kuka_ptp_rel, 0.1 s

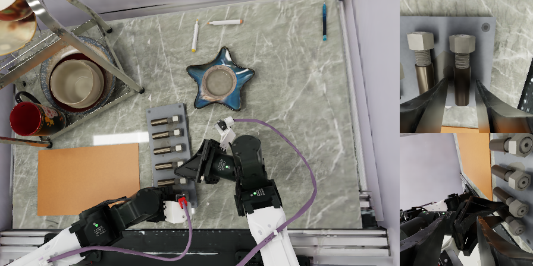R joints 14 91 38 13 -56 60, 268 -72 130, 20 92 -34, -13 -32 -94, 44. L joints -58 96 53 -18 10 20, 175 -8 37, 10 -51 -85, -99 -17 -1, 38. Camera 304 -194 707, 10 15 -98, 3 -99 -14

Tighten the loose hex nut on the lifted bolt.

R: GRIP(43.5)
L: PTP_REL {A1 0.15, A2 -1.14, A3 0.75, A4 -2.18, A5 0.07, A6 0.12}
L: GRIP(38.2)
